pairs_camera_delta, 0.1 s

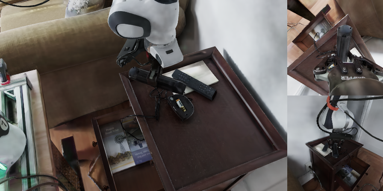R 44 -59 869, -2 53 85, 34 -79 50, 49. Camera 1026, 0 -55 -83

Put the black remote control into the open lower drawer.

position x=-25 y=+10 z=-25 rotation rx=+0.1 ry=+5.9 rz=+7.9 grip=-40
